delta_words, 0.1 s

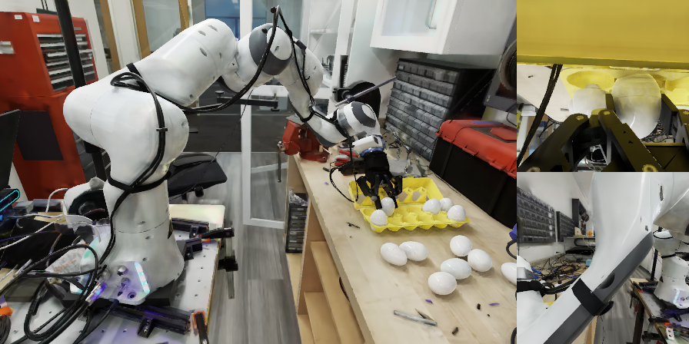R 385 443 687, 8 62 -78, 99 2 11, 44. Camera 497, 1 44 90, 100 -2 0

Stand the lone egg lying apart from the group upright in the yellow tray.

R right 7 down 11 away 3 tipright 1 close 14
